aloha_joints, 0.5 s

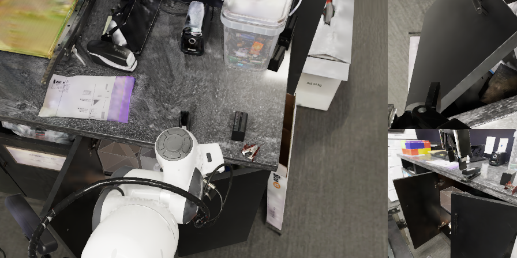R joints -11 2 11 -139 -7 156 25, 548 0 106, 24 -3 -97, 34 94 5, 88. Camera 87 -118 1139, 51 13 -85, 25 -97 1
[-0.187, 0.041, 0.193, -2.431, -0.115, 2.722, 0.441, 1.00]

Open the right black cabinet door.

[-0.201, 0.418, 0.105, -2.190, -0.132, 2.896, 0.552, 1.00]
